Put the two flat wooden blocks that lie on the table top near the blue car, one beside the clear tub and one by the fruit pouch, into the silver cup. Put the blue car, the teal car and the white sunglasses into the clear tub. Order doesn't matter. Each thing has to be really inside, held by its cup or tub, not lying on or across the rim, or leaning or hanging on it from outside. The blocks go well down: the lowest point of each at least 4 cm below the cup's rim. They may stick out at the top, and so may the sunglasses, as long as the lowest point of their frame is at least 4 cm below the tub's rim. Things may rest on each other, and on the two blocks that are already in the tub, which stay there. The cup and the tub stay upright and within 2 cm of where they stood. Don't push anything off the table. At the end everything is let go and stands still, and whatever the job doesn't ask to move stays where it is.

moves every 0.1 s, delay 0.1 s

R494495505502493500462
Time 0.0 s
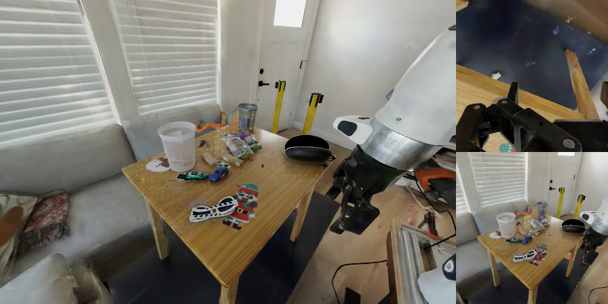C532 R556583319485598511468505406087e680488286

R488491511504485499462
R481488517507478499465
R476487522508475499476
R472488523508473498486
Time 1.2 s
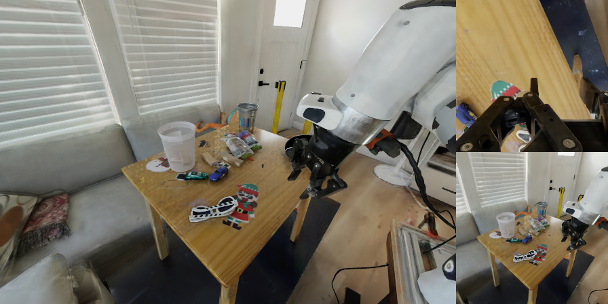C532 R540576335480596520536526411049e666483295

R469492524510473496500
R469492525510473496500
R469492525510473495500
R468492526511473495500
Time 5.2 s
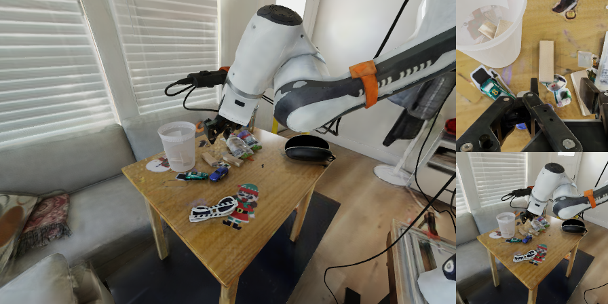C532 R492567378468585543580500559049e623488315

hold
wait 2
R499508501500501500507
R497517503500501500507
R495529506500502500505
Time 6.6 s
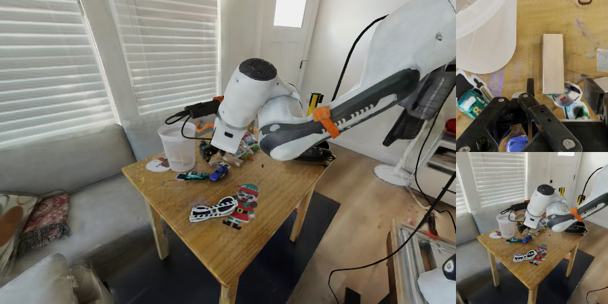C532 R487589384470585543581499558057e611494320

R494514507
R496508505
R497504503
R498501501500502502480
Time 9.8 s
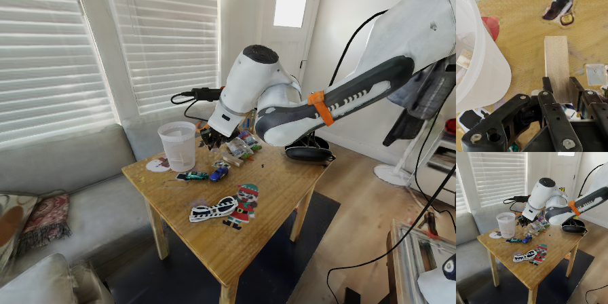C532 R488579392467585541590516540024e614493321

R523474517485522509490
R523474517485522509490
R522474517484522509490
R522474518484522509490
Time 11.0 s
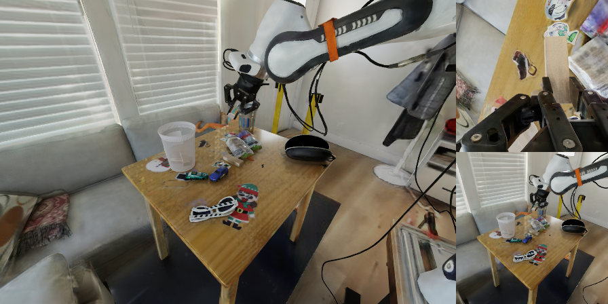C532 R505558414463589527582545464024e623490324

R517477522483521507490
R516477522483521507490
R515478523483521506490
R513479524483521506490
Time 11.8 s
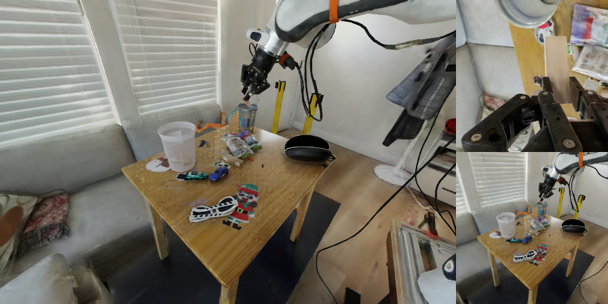C532 R516546429460590518548537421024e624491330

R507486531482520505490
R506487532482520505490
R504490534483520505490
R501493535483520504490
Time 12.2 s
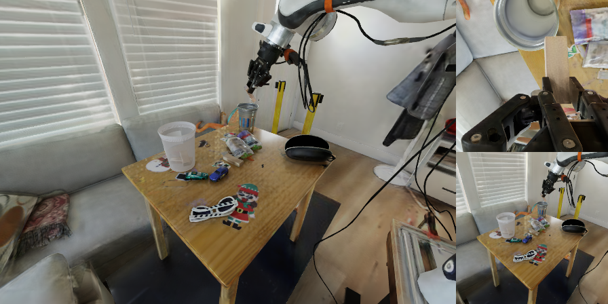C532 R521542438459590513526525407024e622495336

R498496526488514503490
R494501523489512503490
R491504519489511502490
R491505517489510502490
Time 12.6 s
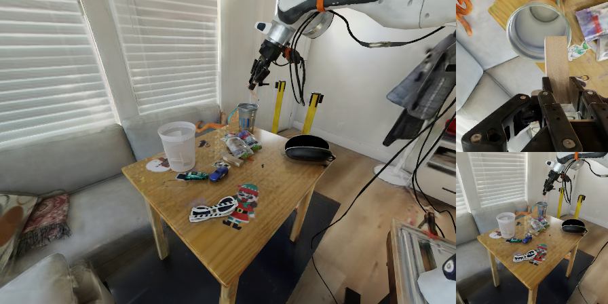C532 R522542446458590509509515402024e619500342

R492504515491507502490
R492505512493506502490
R492505508493505502490
R492505505494505501490
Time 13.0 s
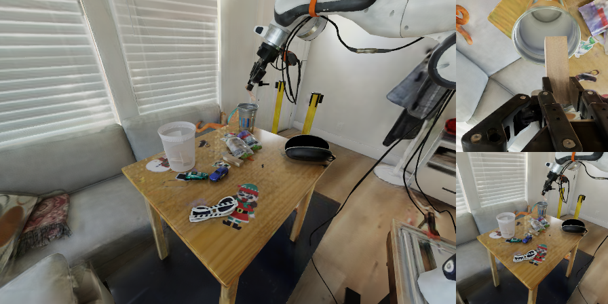C532 R521544451457590507500508400024e616505347

R492505503494504501490
R492506503494504501490
R493506503494504502490
R494505502495502501490
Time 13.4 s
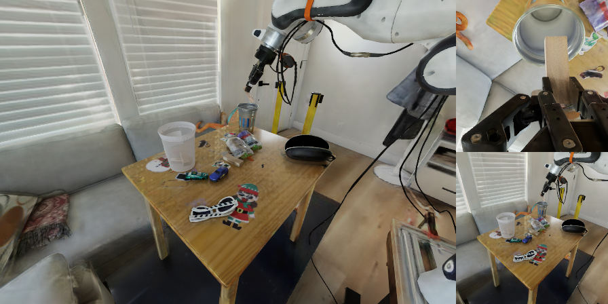C532 R520546452457590506493504400024e614507350

R496502501496501501490
R497500499497499501490
R497498498497499501490
R497498497498498501490
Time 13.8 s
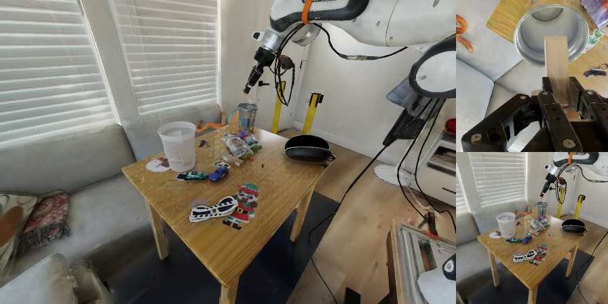C532 R519547453457590505491502400024e614509351

R497498497
R498499498
hold
hold
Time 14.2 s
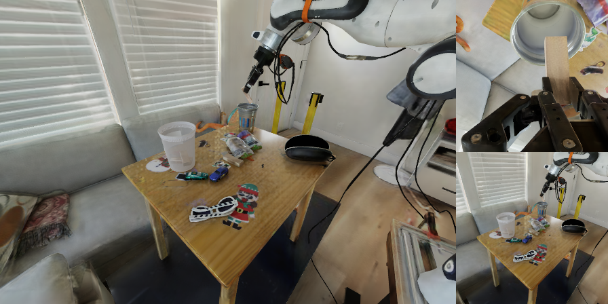C532 R519547452456590503492500400024e613510352

hold
hold
hold
hold
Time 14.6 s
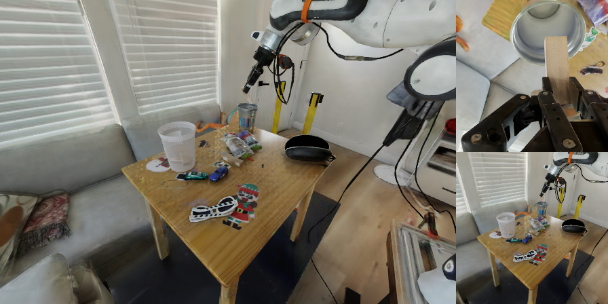C532 R518547452456590503493500400024e613510352

hold
hold
R503511501
R504523503
R505534503
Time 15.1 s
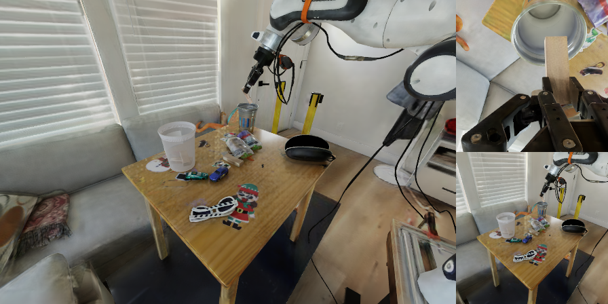C532 R519548453457590503494500400024e613510352

R504540504
R503540502
R502537500
R501533498
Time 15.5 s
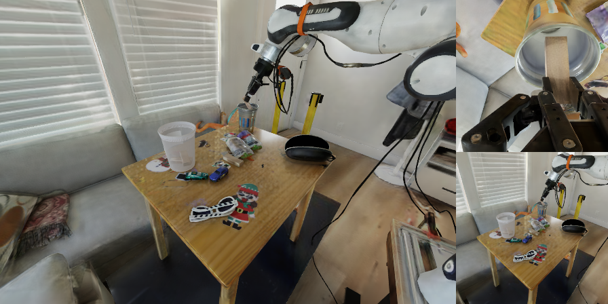C532 R520560455457590502494499400024e613510352

R499529496
R499525495
R498522494
R498514494501501501514
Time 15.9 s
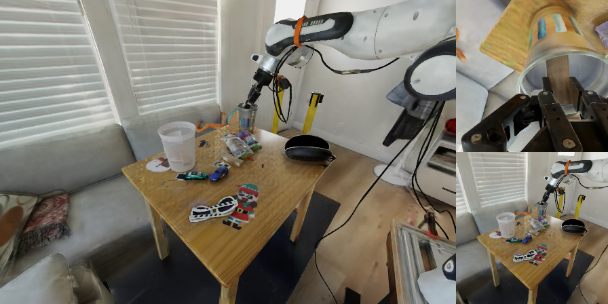C532 R521568455457590502494499400024e613510352

R498508494501501501508
R498503494501501501508
R498501495
R498500495
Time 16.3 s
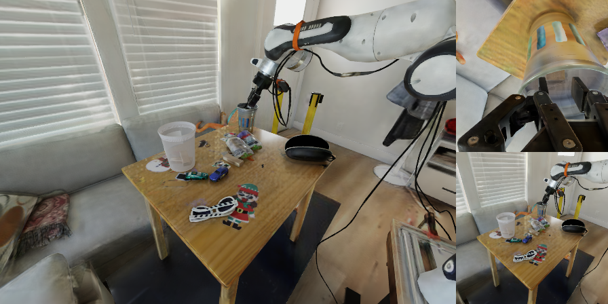C532 R520570455457590502493499400032e613510352

R500501494
R502501493
R503502494
R503502496
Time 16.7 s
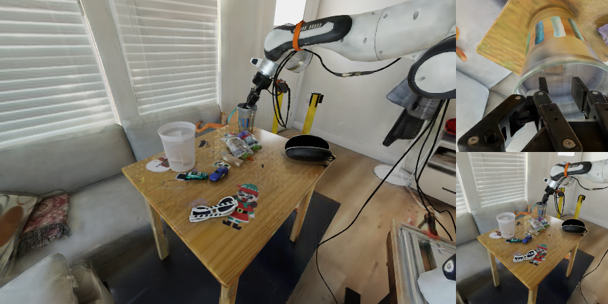C532 R520570454456590503493500400032e613509351

R502502499
R501491501
R500479502
R497464493498503496524
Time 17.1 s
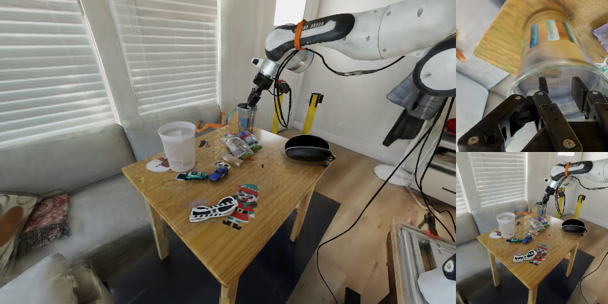C532 R520569453456590503493500400032e614507349

R494452483495506493524
R490461471494509489521
R487475464494511487511
R486490460494512485500
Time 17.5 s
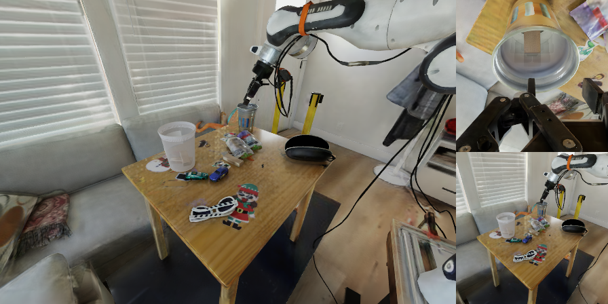C532 R517556445460592501487495401057e614506347

R490500472495510487500
R492505473495511487500
R494507473495512487500
R493508468495513486500
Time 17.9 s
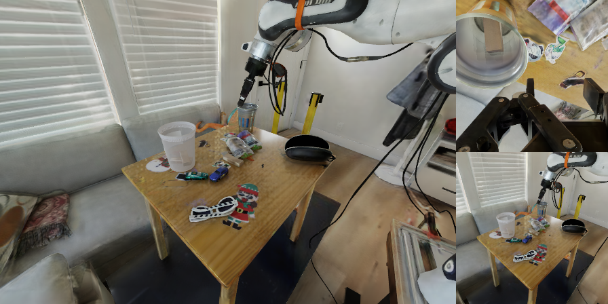C532 R512557433469595498478491403057e611505343

R495505475497511488500
R494506473497511487500
R494507470497512486500
R493509466497514485500
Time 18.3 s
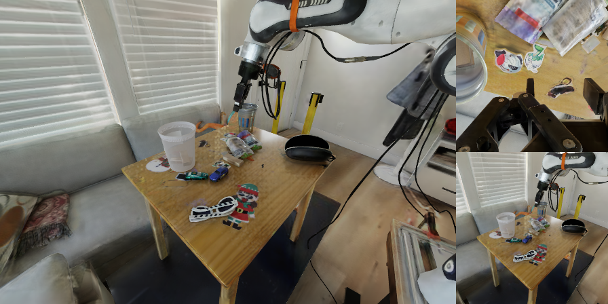C532 R509560422477597496468488406057e608505340

R494507475498511487500
R493509475499512487500
R493513475499512486500
R491516472499514485500
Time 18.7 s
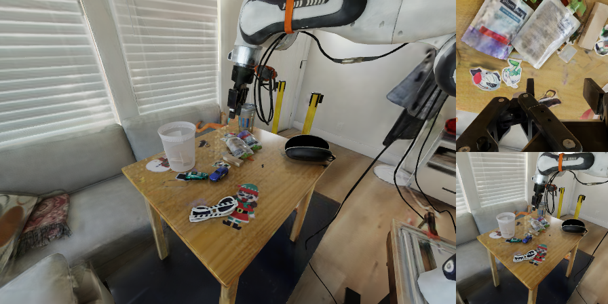C532 R506562411486599493458488410057e605505337

R491514481500511487500
R490517482501512487500
R490518484501512487500
R491519485501512487500
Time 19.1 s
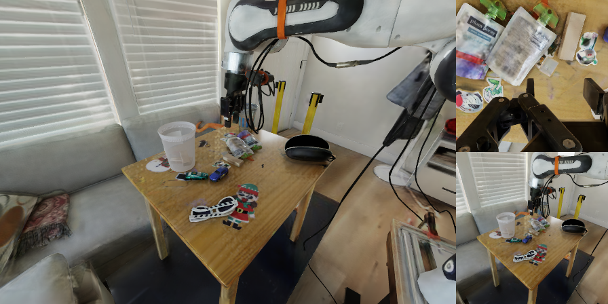C532 R503567401495599491449490415057e601507334

R491518487502510488500
R493514493502508489500
R495512498503508490500
R497511502503507491500
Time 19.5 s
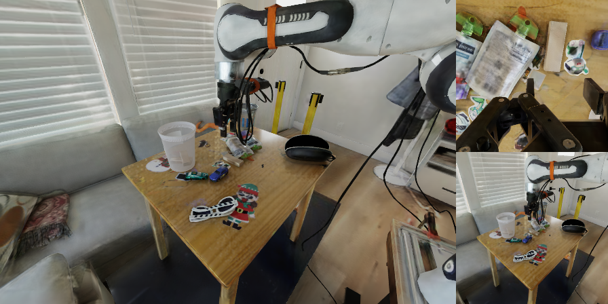C532 R500571394502599489443492418057e598510333

R498511504503507492500
R498511504503506493500
R498510504503505493500
R499509504503505493500
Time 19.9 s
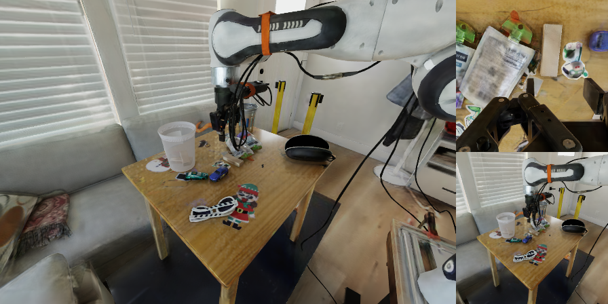C532 R499575392505599489440494421057e596512333

R499509504503505492500
R499508505503505493500
R499506506503504494500
R499504508504503495500
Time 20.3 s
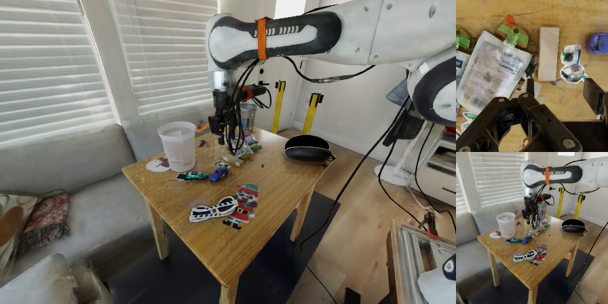C532 R499577391507599488438495422057e595513334

R500502508504503495500
R500501508504503495500
R500501508503503495500
R497500507503502497500
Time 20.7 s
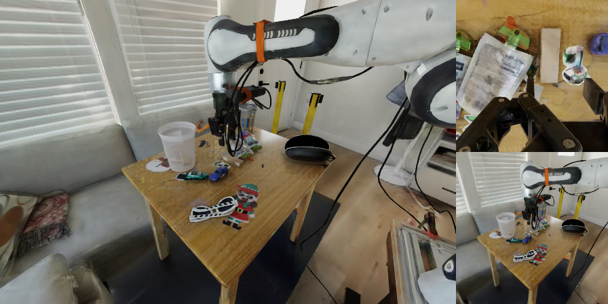C532 R501578391510599489436498423057e594515334

R494496507503501499500
R492491505
R493487503
R495487501
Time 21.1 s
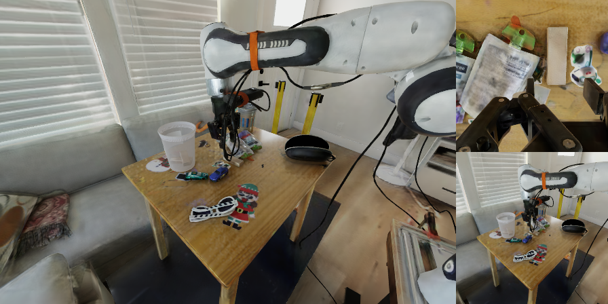C532 R500579393512599490435501424057e592518335

R498491501
R500496500
hold
R502502499
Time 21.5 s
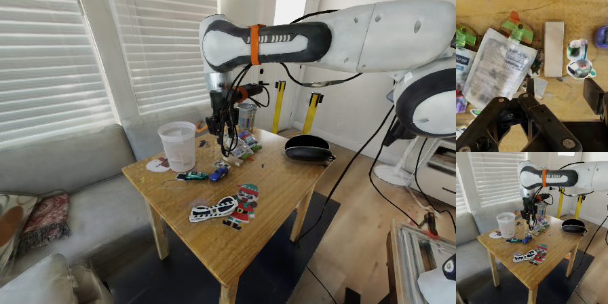C532 R499577393511599492435501424057e591518335

R502502499
R502502499
R502502499
R502502499
R501501499
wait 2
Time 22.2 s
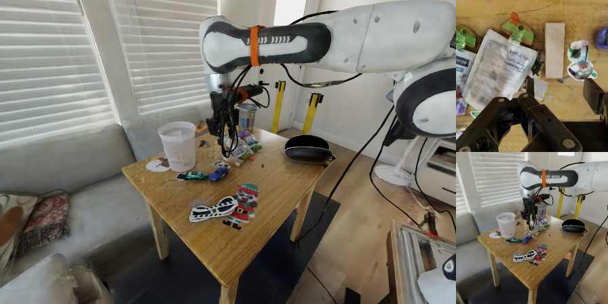C532 R499577393511599491435501424057e591518335

hold
hold
R500509498500499501486
R499519497500499501486
R499528496500499501489
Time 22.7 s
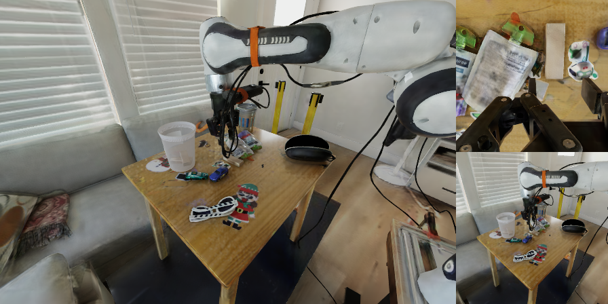C532 R499579393511599491435501424043e592518335

R500532495
R500529495
R501525495
R502519495
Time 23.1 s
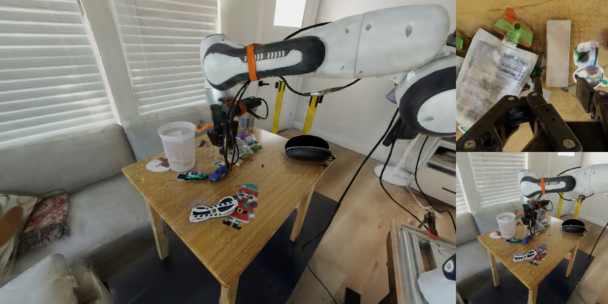C532 R499589393512599490435500424042e592517334

R502514496
R501507497
R500502498
R500499499501499501494
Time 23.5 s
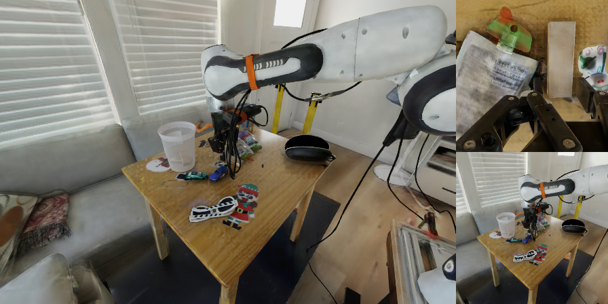C532 R500593392512599490435500424042e592516333

R499498499501499501494
R499498500
R499498500
hold
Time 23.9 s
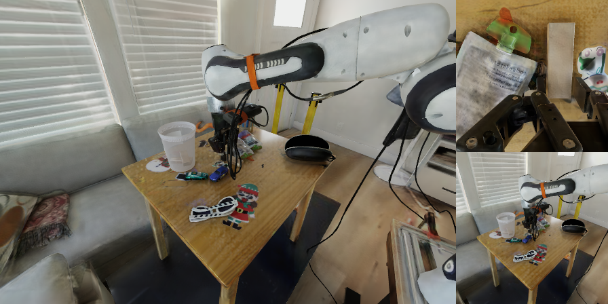C532 R500593392511599491435500424036e592515333

hold
hold
hold
hold
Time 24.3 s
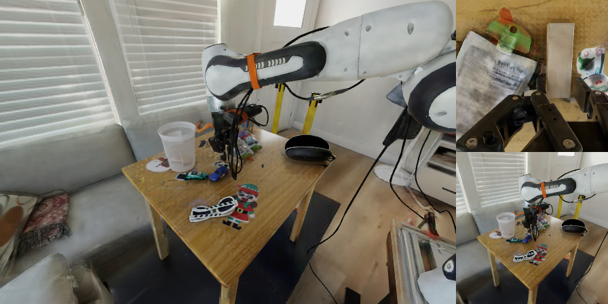C532 R500593392511599491436500423036e593515333

hold
R499500500500500500463
R499500500500500500463
R499500500500500500467
R499500501500500500475
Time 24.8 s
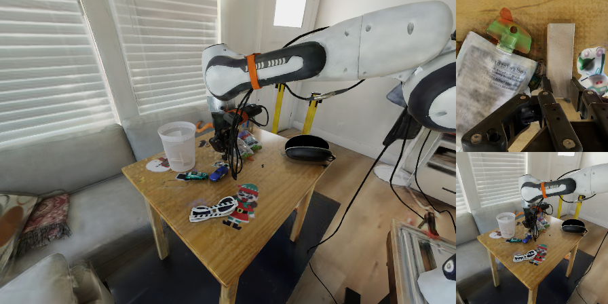C532 R500593392511599491436500423024e593515332

R499500500500500500475
R499500500500500500475
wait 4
R499487501
R499473501
R502452508507503505490
R506436514513507509490
R513430526517510512490
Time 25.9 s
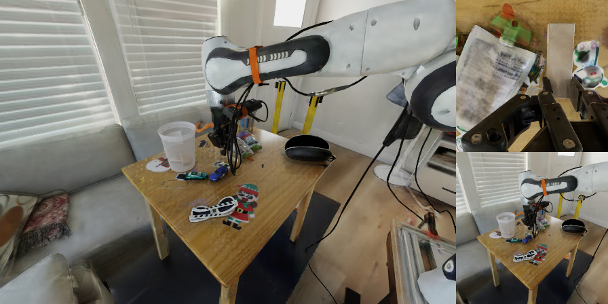C532 R498583395506600497435502424024e595511331

R520432532518512514490
R527441540518513515490
R530451545517513516490
R532459550517513517490
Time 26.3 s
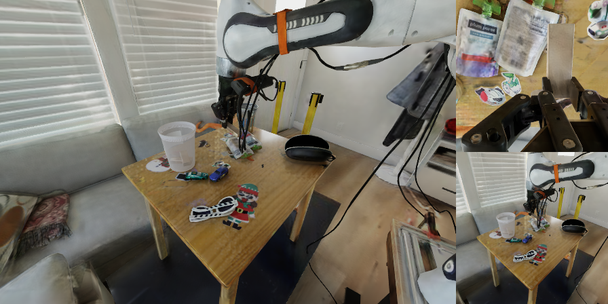C532 R501562408491598518427506432024e605501327

R532464552517512517490
R530472547514511516490
R527478540512509515490
R524482537510509514490
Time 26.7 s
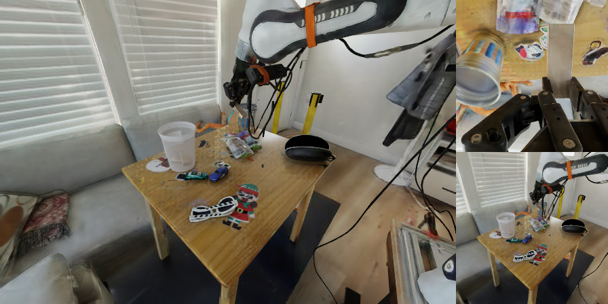C532 R508551425477590537420505440024e615494325

R518489525507507510490
R518490526506507510490
R518488531507507511490
R520486538509507513490
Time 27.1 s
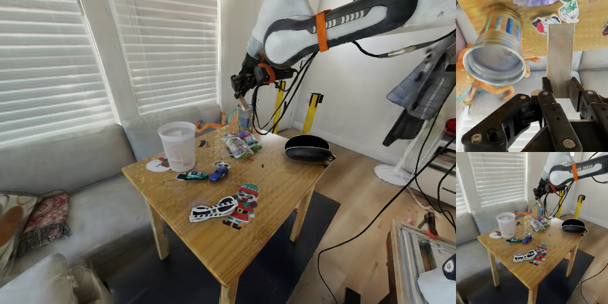C532 R511546434470584546417501444024e619491325

R518490530506506510490
R519492531506506510490
R517493530506506510490
R517494530506506510490
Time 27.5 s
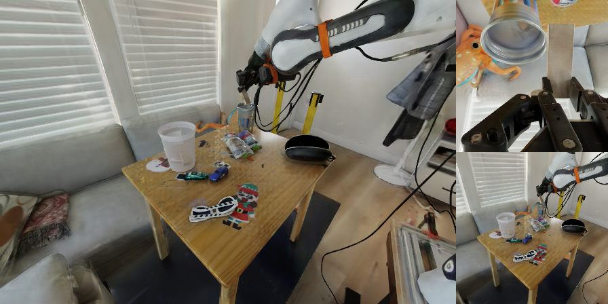C532 R515543444464576554415497447024e621491326

R517496528505505510490
R514497523503504508490
R511501519502504507490
R508504515502504507490
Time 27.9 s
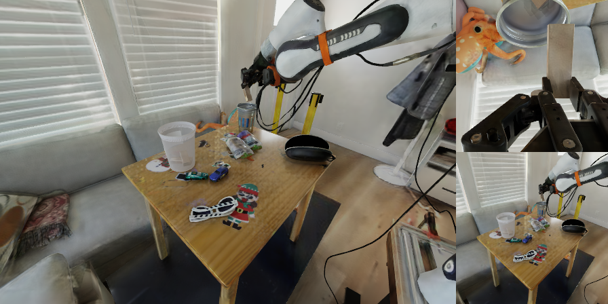C532 R519542452460570560414494449024e622491327

R506507513501503507490
R506509513501503506490
R506509514500503506490
R505508514501503505490
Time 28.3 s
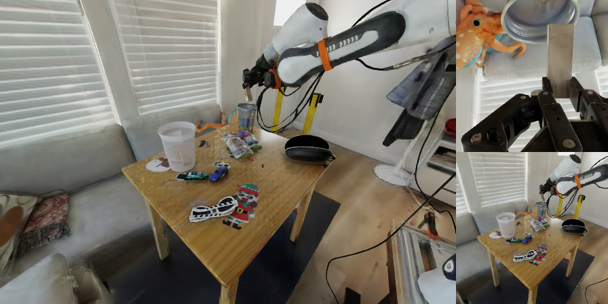C532 R520543454458566562414492450024e622491327

R505508514501503505490
R504506512500503504490
R504505510499503504490
R503503509499503503490
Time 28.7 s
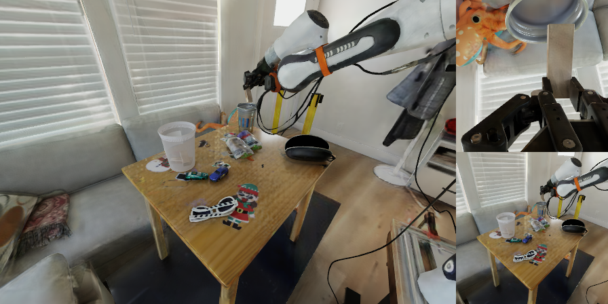C532 R520544456457564563414490451024e622491328

R502502507499502503490
R502502507499502502490
R502503507499502502490
R502503506
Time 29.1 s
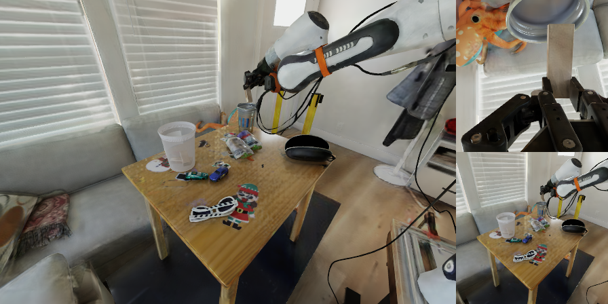C532 R521544456456564564413489452024e622492328

R501502505
R500500503
R499499502
R499498501
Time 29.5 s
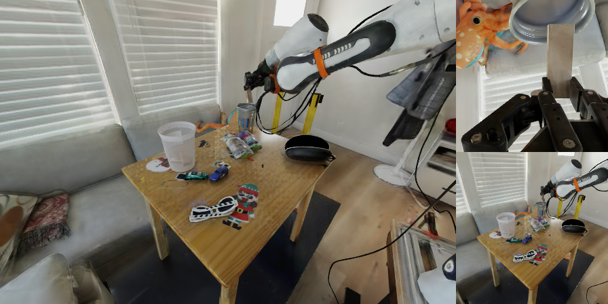C532 R521545457456564564413488453024e621492329

R499498501
R499498501
R499498501
hold
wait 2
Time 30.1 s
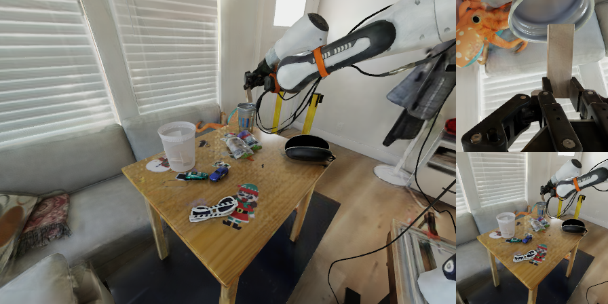C532 R521545457456563564413488452024e621492329

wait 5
R498510500
R496521500
R495529501
R495534501
R496533500
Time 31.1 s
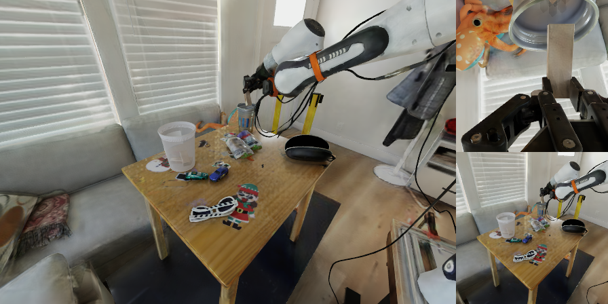C532 R520551458457564564413489453024e618494330

R498532498
R500528497
R501525496
R502522496
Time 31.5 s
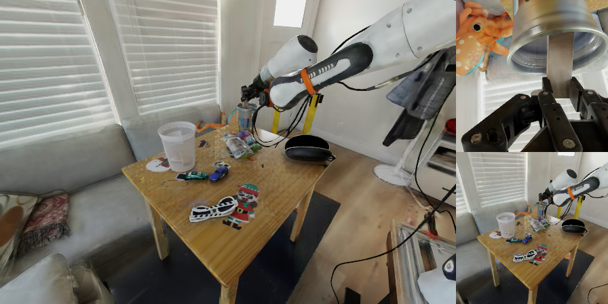C532 R519560459458564564413490453024e615496332

R502519495
R502513495500500502514
R502507495500500502508
R502503495500500502508
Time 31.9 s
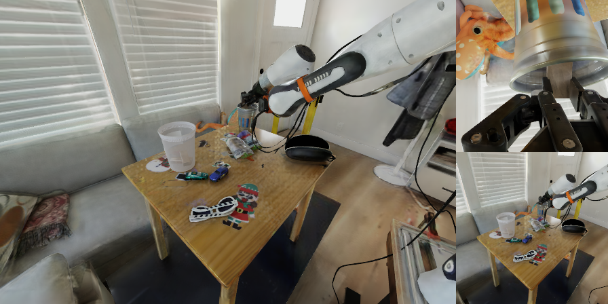C532 R519564459458564564413490453031e614497333

R502501495
R502501494
R503502494
R503501495
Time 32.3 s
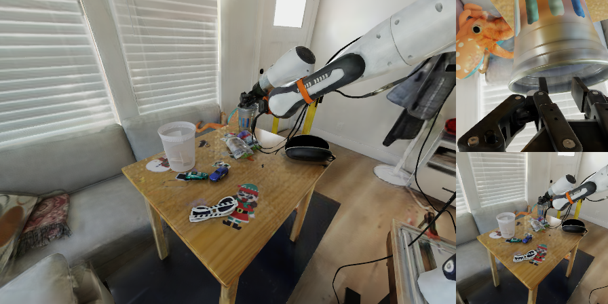C532 R519565459457563565413489452032e614497333

R502500496
R502498496
R502497497
R501486497498500501500
